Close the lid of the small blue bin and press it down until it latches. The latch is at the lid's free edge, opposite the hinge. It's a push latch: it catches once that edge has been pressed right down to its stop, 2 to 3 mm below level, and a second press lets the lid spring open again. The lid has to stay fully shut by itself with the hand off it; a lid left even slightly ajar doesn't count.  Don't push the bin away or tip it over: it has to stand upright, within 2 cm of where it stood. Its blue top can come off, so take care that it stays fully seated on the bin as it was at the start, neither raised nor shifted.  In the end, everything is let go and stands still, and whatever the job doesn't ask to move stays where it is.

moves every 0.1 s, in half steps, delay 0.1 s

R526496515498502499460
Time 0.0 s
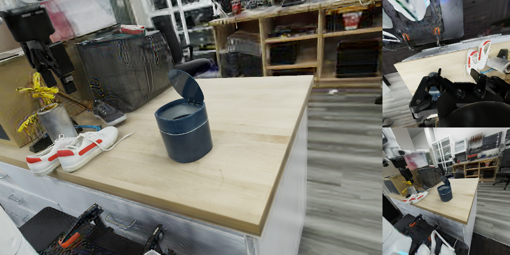C527 R415536381495600509423491563087e390449259

R553494530498502499460
R576490545497502498460
R570490540496502499460
R575490547493500500460
R581490551493500500460
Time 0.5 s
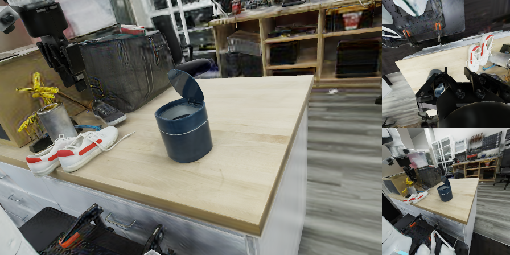C527 R423535384496599509424491565050e391446265

R592488557494500498460
R577490548494500498464
R578492549494500498474
R581492551494500498484
R591492556494500498494
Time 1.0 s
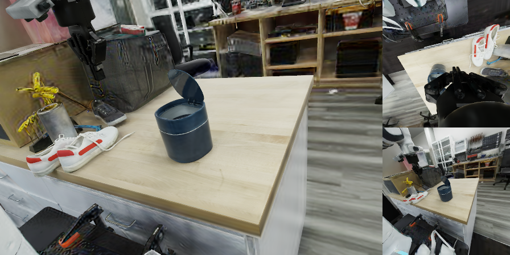C527 R435534392496600507426492567003e395440277

R575492547
R580496550494498498500
R584498551494498498500
R593496555495498496500
R578498546
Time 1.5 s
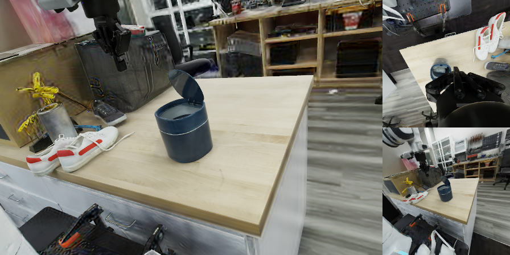C527 R447533399497600506427494568000e401437289

R581500549495500496500
R584502551494500498500
R595500557495500496500
R579500547
R582504547494498498500
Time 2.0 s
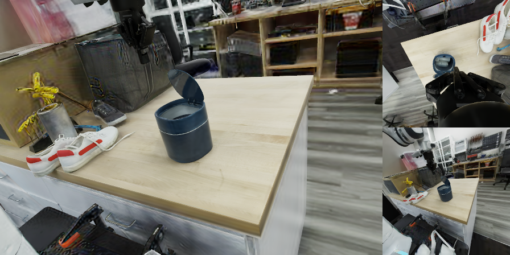C527 R460534407498600504428495570000e408436300

R585504549494500498500
R590504550494500498500
R577504543494498498500
R571504539494498498500
R563502533494498498500
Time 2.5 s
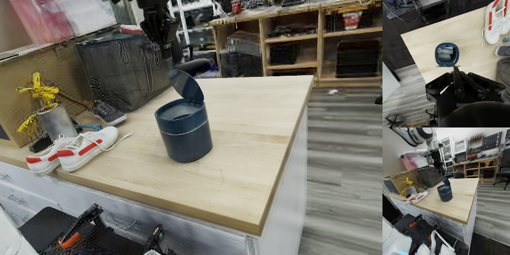C527 R473535415499600504430497571000e416436311

R557500528494498498500
R550498523494498498500
R544496518493498500500
R539496515493498500500
R534496511493496500500
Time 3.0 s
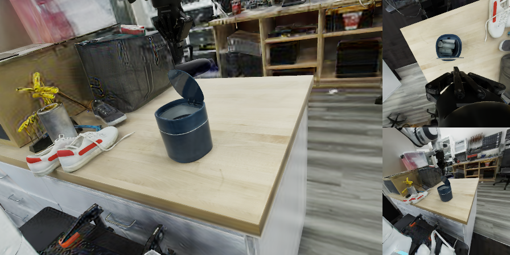C527 R480537420499600503430497572000e421438317

R533496510494496498500
R531496508494496498500
R531496508494498498500
R526494505494498501500
R522494501494498501500
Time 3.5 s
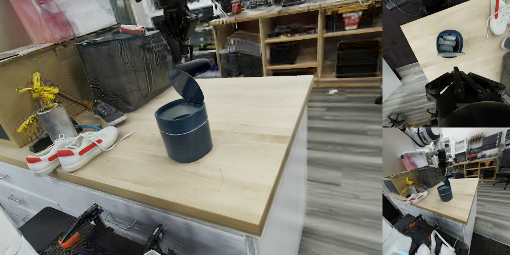C527 R484537422500600502430498572000e423439320

R518494499496496499500
R514494498496496499500
R512494497496496499500
R512494497
R512494497
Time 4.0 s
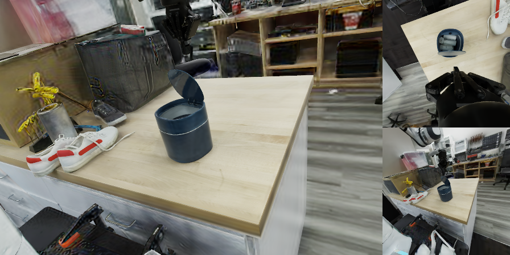C527 R485537422500600501430499572000e424440321

R508496499
R504498498
R500500500
hold
hold
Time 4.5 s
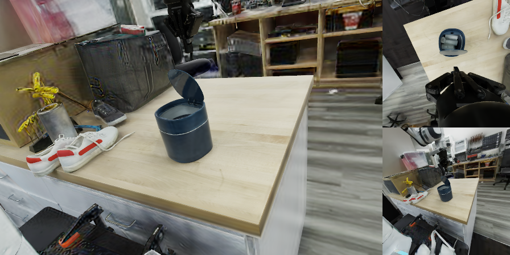C527 R486536422500600500429500571000e424440322

hold
R484522488
R468546476
R468544476
R456550465
R448548456
R455532461505502496500
R446534452505502496500
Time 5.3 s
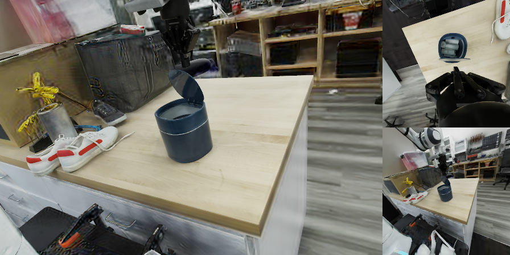C527 R482545418498600497429501570000e424440321

R441536448505504496500
R451528455505504496500
R448538453505506496500
R446548452507506498500
R455540461507506498500
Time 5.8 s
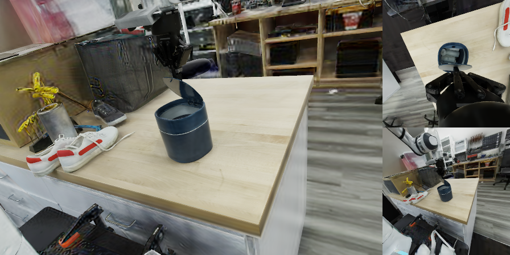C527 R475552411499600497427501569000e420438317

R455550461507506498500
R458552466507508498500
R461548468507508498500
R466546475507508498500
R472542481506508499500
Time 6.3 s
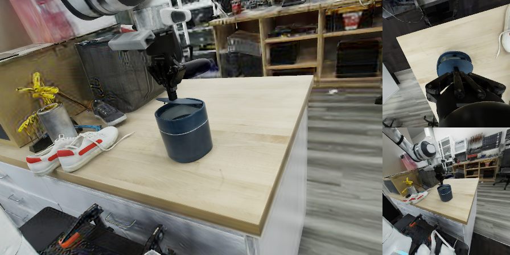C527 R470562405499600498427501568000e419438316

R476536485504508498500
R480534487504508498500
R482528491504508498500
R485528494504508498500
R486528495504506498500
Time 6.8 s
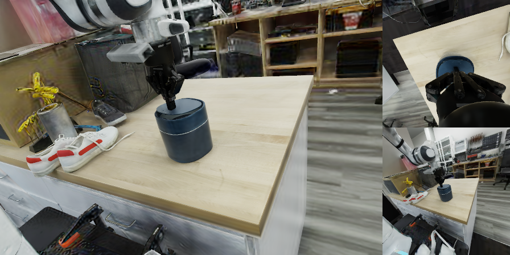C527 R468567403499600498427501569000e419438316

R487528498504506498500
R487530498503506500500
R490532497503506500500
R490528497503506500500
R490522497504506498500
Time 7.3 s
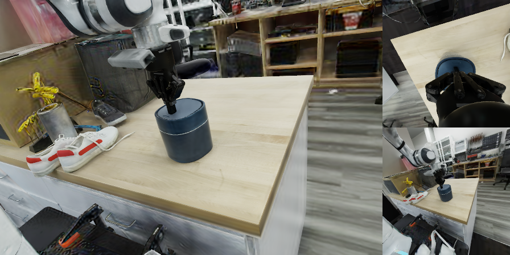C527 R468569403499600498427501569000e420438317

R490522497504506498500
R490520497504506498500
R490520497504506498500
R490520497504506498500
R490520497504506498500
R490520497504506498500
R490520497504506498500
R490478497504506498540
R490436497504506498540
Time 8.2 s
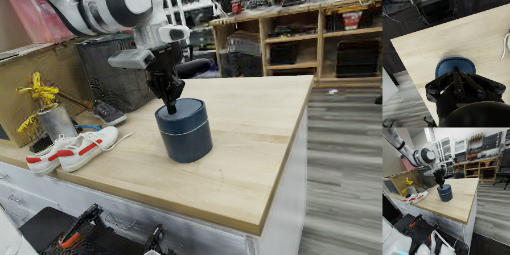C527 R468569403499600498427501569001e419438317

R490392497503506500540
R486356495503506500540
R486382495503506500540
R483424492504506501540
R482470491504506501540
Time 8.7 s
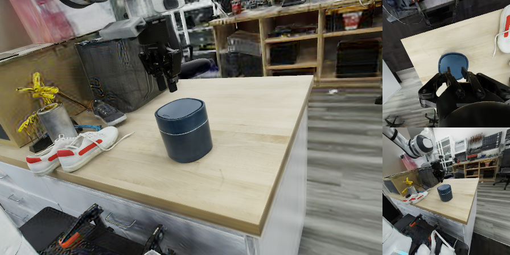C527 R469552404501600499428501569044e415436310

R480498493503506502539
R482506494500506503529
R482506494500506503520
R482504497503506502511
R487500498503506502500
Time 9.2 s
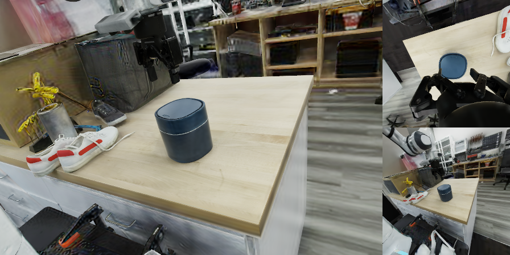C527 R468550403501600499428501570086e413436308

R493498500
R497496500
R500496500
hold
hold
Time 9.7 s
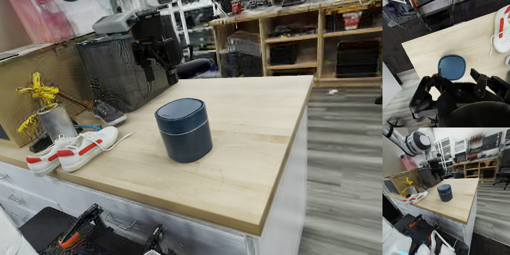C527 R466550403499600499430500571087e413436307

hold
hold
hold
hold
hold
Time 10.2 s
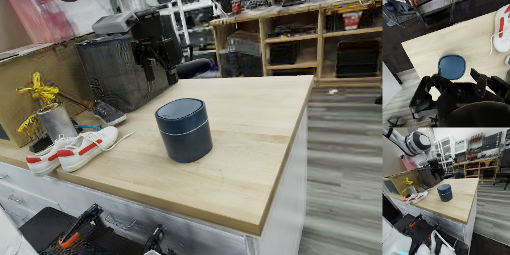C527 R466550403500600500430500571087e412436306

hold
hold
hold
hold
hold
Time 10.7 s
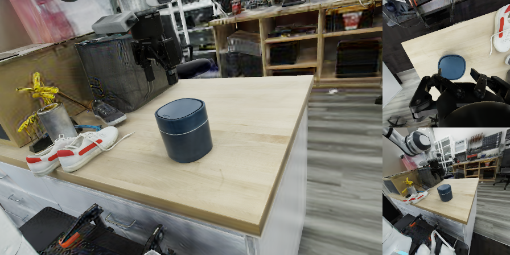C527 R466550403500600500430500571087e412436306

hold
hold
hold
hold
hold
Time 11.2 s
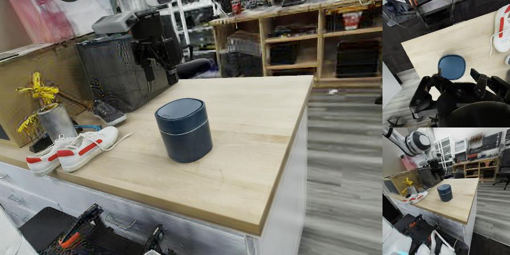C527 R466550403500600500430500571087e412436306

done
